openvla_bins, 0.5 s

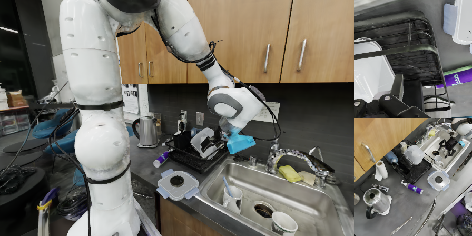R 156 149 686, -30 67 67, -85 13 -52, 89. Camera 638, -1 -97 -24

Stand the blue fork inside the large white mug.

128 127 127 128 128 128 255
